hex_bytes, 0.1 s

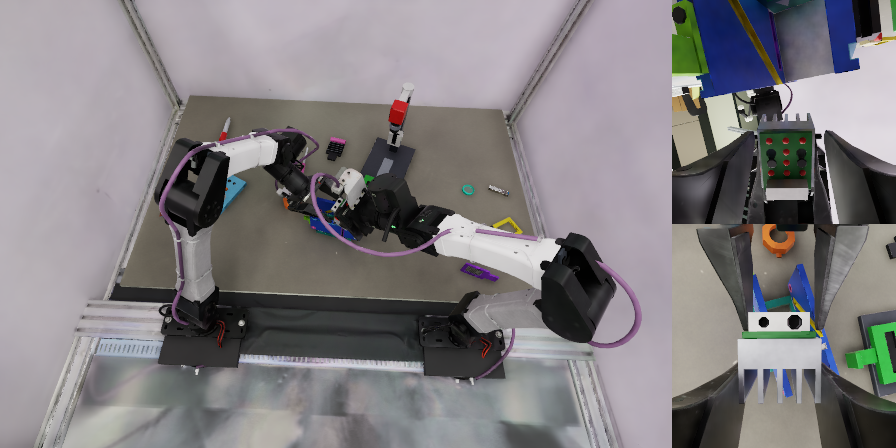R 42 727 431, -63 56 53, 55 -15 82, 49. L 4 754 464, 69 64 -33, 54 -16 82, 58. Camera 869, 1 87 49, 100 -2 0

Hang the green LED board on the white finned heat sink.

8008008008008008009B38268097AA800800800562
